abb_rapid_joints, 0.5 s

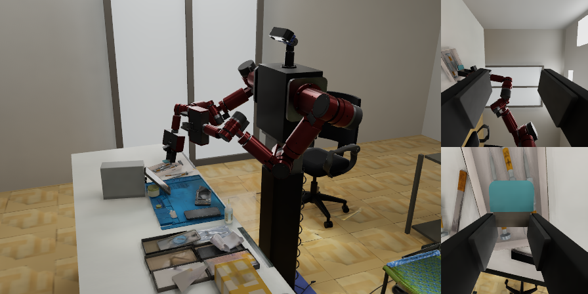R joints 149 -77 30 69 48 -86 -150, 500 -328 51, 20 7 -98, 27 -96 -1, 33. L joints -112 -112 118 -100 -45 55 -51, 503 -4 356, 34 -94 1, 0 1 100, 52. Camera 953 1673 862, -33 -88 -34, -94 35 0
T_ROB_R: MoveAbsJ [148.6,-76.6,29.9,69.4,48.3,-85.9,-150.3], vmax, fine, tool0;
T_ROB_R: g_MoveTo 33.1;
T_ROB_L: MoveAbsJ [-112.0,-111.7,118.3,-100.5,-45.0,54.9,-51.5], vmax, fine, tool0;
T_ROB_L: g_MoveTo 52.4;

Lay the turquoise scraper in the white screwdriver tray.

T_ROB_R: MoveAbsJ [147.9,-76.6,29.3,68.4,47.5,-84.8,-150.9], vmax, fine, tool0;
T_ROB_R: g_MoveTo 0.0;
T_ROB_L: g_MoveTo 52.1;
